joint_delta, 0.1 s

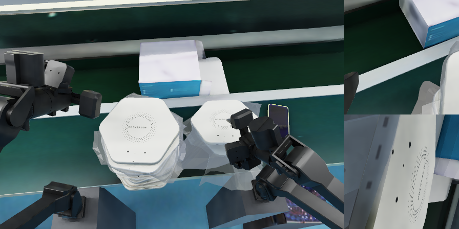R joints 39 17 20 -45 12 -79, 169 -220 112, 70 29 -66, 61 24 75, 85. L joints -16 55 66 -56 5 6, 251 217 275, 66 -28 -70, -40 -92 -1, 86. Camera -124 2 764, 50 -4 -86, -9 -100 0

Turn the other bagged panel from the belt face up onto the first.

R537470478494532525499 L488491495493502502500
